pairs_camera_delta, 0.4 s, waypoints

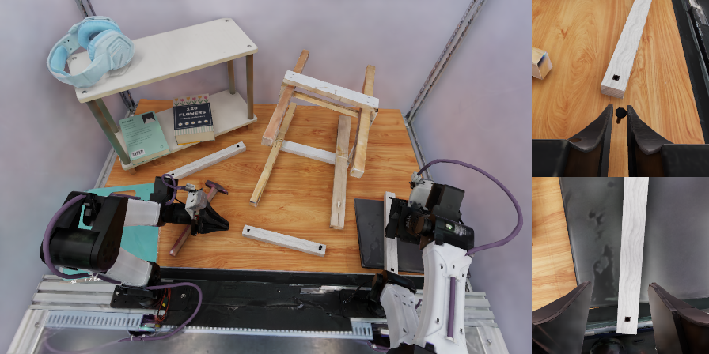R 360 146 785, 9 0 100, 98 18 -9, 56. L -120 139 848, 98 12 13, -1 77 -64, 9. Camera 846, 3 -57 -82

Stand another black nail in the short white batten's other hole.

R: position x=+0 y=-1 z=+0 rotation rx=+0.0 ry=-0.1 rz=+0.2 grip=-1 | L: position x=+5 y=-15 z=-14 rotation rx=+3.8 ry=+5.0 rz=-0.2 grip=-9
